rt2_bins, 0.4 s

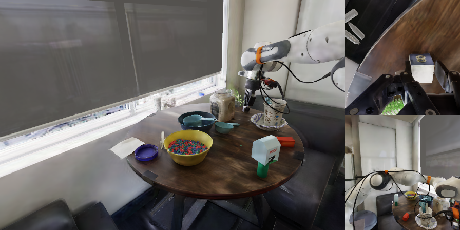R 689 -311 22, 12 11 -99, -57 82 2, 39. Camera 294 622 405, 68 -63 -38, -70 -71 -8

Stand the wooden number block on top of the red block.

0 128 128 128 128 128 128 255
